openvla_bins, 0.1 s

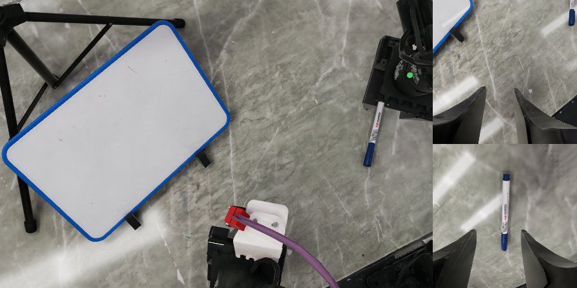R 275 -65 732, 7 -2 100, 96 26 -6, 54. L 44 125 607, 19 -65 74, 98 16 -11, 37. Camera 755, 0 -28 -96

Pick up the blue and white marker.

128 128 130 128 128 129 155 128 128 128 128 128 128 107
